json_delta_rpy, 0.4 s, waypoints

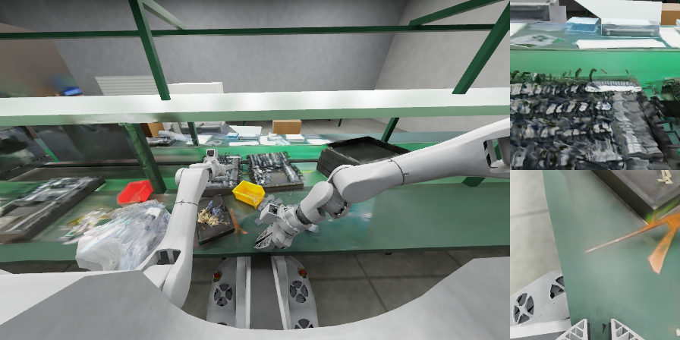R 89 10 17, 13 54 -83, 97 -23 1, 13. L 514 206 121, 90 -3 -44, -3 -100 2, 119. Base. Camera -234 24 570, 84 -1 -54, -3 -100 -2

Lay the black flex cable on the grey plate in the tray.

{"right": {"position": {"x": -2.0, "y": -0.6, "z": -2.7}, "rotation": {"roll": 0.0, "pitch": 0.2, "yaw": -0.1}, "grip": 0.13}, "left": {"position": {"x": 0.1, "y": 0.0, "z": 0.1}}, "base": {"forward": -0.2, "left": -0.1, "turn_left": 0.0}}
